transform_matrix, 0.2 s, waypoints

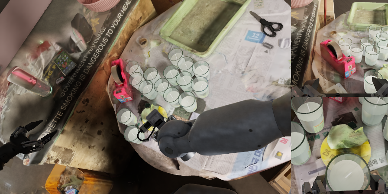R 375 107 67, 35 44 -83, 77 -64 -1, 68. L 297 446 311, 75 -30 -59, -39 -92 -2, 90. Camera 160 -177 851, 37 40 -84, 13 -91 -38
right matrix: 0.529 0.772 0.352 0.375 0.638 -0.635 0.435 0.107 0.560 -0.006 -0.829 0.067; gripper: 0.068
left matrix: 0.534 -0.389 0.750 0.297 -0.243 -0.921 -0.305 0.446 0.810 -0.020 -0.587 0.311; gripper: 0.090

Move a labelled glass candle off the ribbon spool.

right matrix: 0.544 0.781 0.306 0.375 0.671 -0.624 0.400 0.103 0.503 -0.012 -0.864 0.092; gripper: 0.026
